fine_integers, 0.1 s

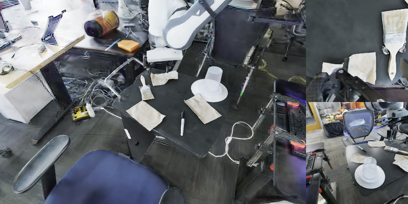R 713 -38 121, 7 -13 -99, 84 53 -1, 81. Camera 428 591 586, 32 -64 -69, -90 -44 -1
71276,-3826,12085,14527,26417,-1244,8060

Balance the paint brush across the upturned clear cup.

74785,-1344,9322,13657,28015,-264,8020
